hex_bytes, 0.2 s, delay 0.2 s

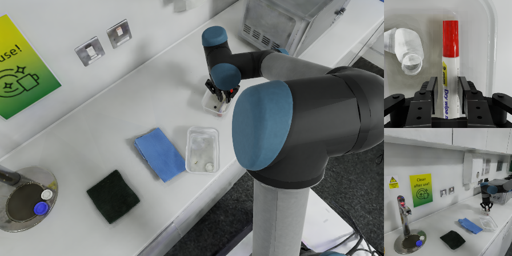R 121 797 552, 21 97 -10, 88 -23 -42, 22. Camera 832, -1 88 47, 100 1 0

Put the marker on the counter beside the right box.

800800800800800800BDC
